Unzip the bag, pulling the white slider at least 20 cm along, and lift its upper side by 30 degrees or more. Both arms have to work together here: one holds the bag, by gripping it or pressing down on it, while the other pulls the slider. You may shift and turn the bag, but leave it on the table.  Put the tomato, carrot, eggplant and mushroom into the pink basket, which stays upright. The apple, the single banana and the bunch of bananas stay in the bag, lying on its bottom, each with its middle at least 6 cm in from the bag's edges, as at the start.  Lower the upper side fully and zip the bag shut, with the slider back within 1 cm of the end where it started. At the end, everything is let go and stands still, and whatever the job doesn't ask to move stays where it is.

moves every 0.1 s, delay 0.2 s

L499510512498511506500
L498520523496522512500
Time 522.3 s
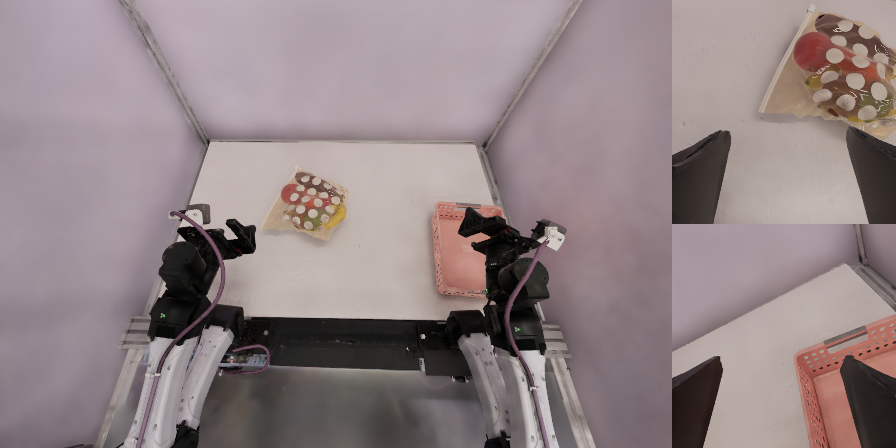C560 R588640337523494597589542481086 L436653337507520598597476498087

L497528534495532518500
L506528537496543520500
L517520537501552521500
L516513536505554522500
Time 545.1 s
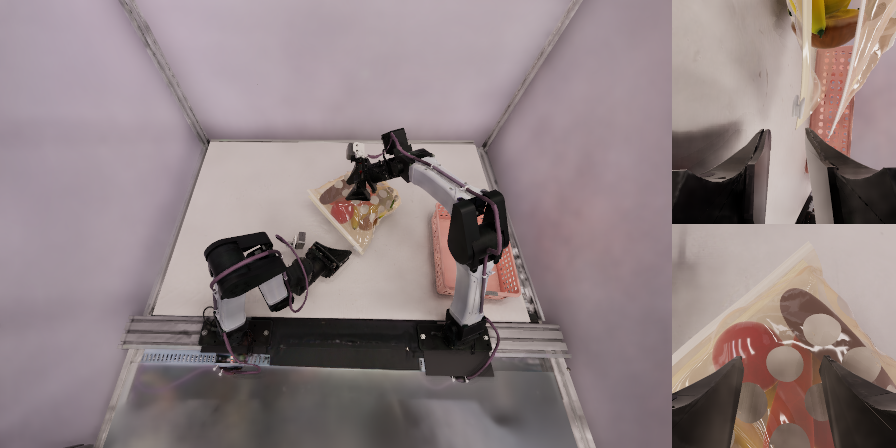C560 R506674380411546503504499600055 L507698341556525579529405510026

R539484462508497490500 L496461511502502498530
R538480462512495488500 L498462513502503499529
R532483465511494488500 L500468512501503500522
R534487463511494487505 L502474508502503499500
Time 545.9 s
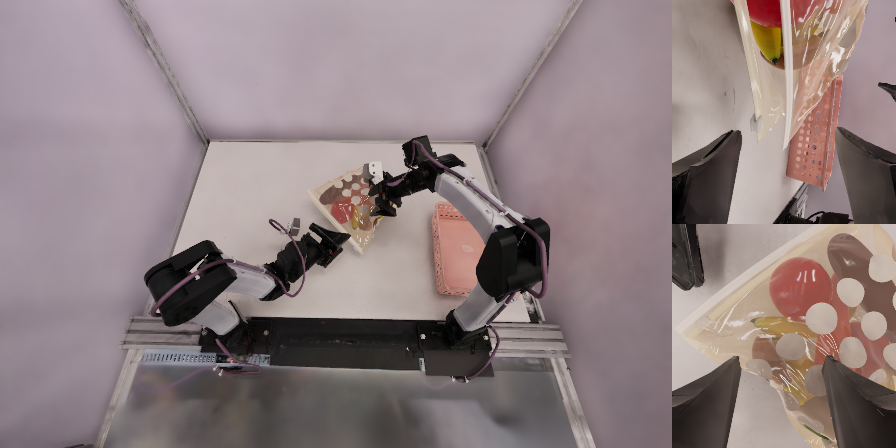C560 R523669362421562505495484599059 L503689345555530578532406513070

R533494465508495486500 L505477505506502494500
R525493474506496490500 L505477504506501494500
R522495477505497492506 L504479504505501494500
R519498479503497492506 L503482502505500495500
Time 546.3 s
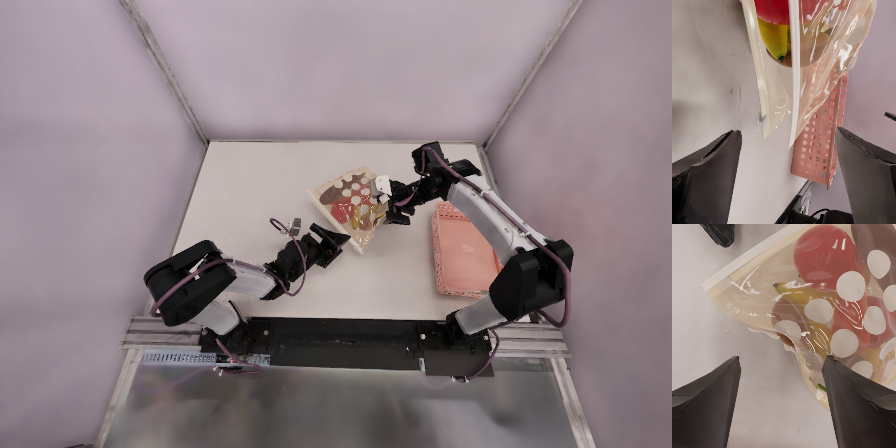C560 R531667355429570508488476596059 L504689345555530578533406513070

R519499479502498492505 L502488502503500497500
R517495481503498494500 L501495501
R515495482503498495500
R514496482502498496500
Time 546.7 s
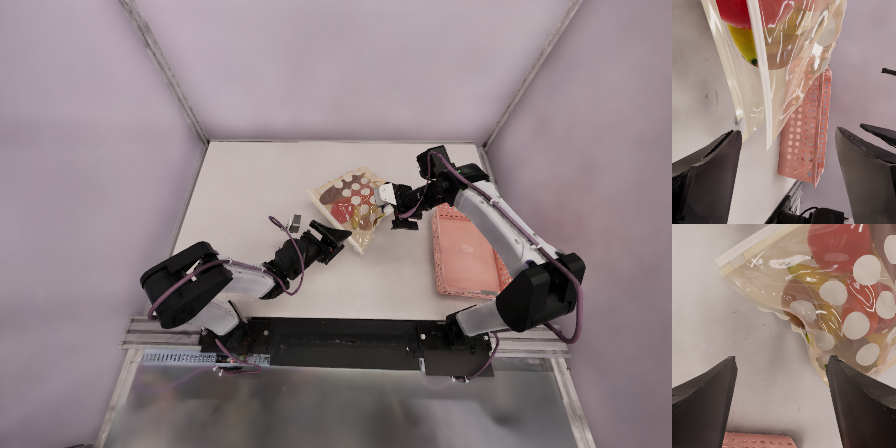C560 R535667351434574510483472595065 L504684346557524578528405509070

R513497483502498496500 L499502500
R513497483501499496500 L499502500
R512497484501499496500 L499502500
R510497486501499497500 L499502500
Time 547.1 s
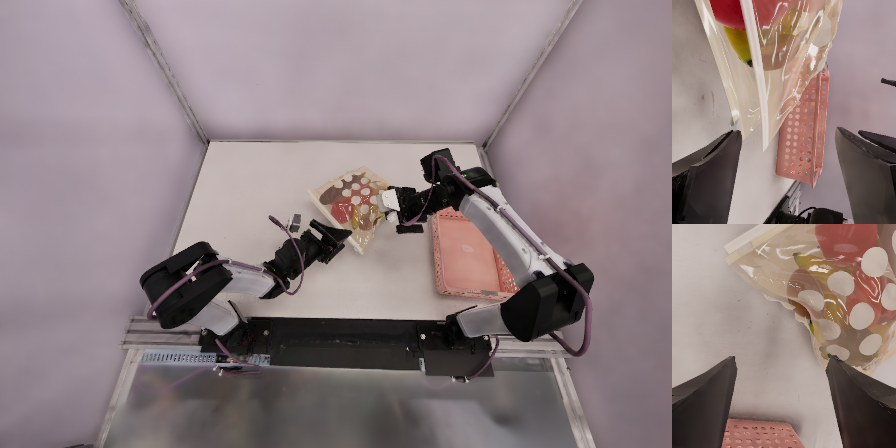C560 R538666349436576511481470593065 L505684346557524578528404508070

R508497488 L499502500
R506499490 L499502500
R505498491 L499502500
R505498491 L499502500
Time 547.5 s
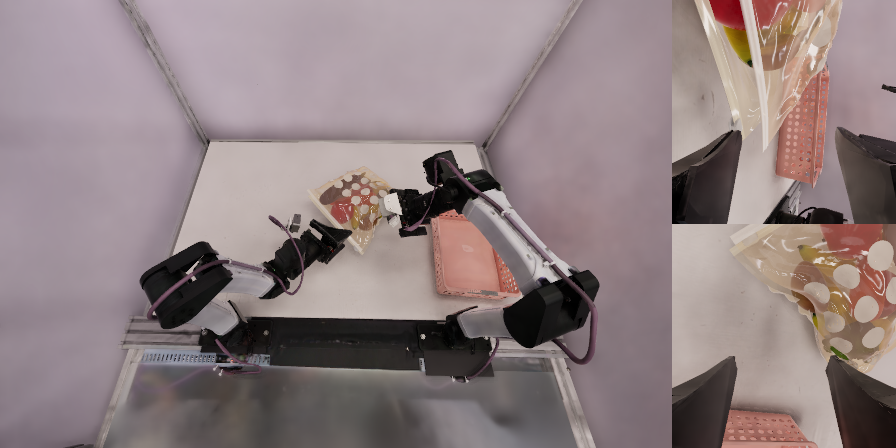C560 R540665347438578513479468593065 L505684346557524578528404508070

R504498491 L499502500
R504498492 L499502499
R503498494 L499502499
R502500497 L499502499
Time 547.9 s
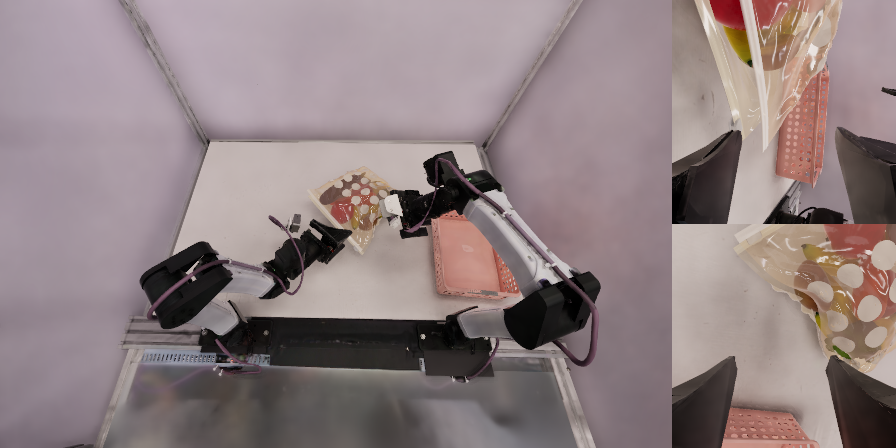C560 R540665346439578512479469593065 L505684346557524578528404508070

L500502499
L500503499
L500502499
hold
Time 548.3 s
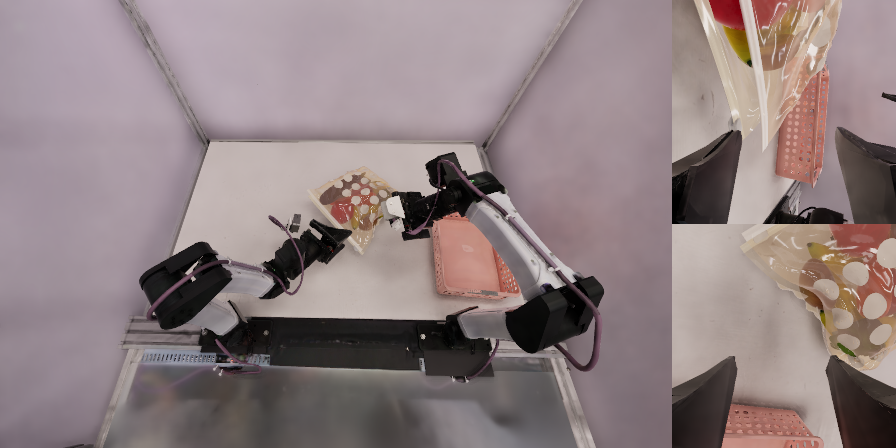C560 R541665345439578512479469593065 L505683346557524578528404508070

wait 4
L504501503
L508501507
L512501510
L515502513500499500500
